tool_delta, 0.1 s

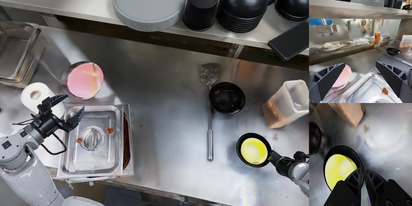R 480 980 172, -11 89 43, 67 39 -63, 3. L -299 781 348, 54 29 79, 82 4 -58, 90. Camera 1081, 0 91 41, 100 0 0

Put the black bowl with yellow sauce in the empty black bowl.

R497449483502501499497
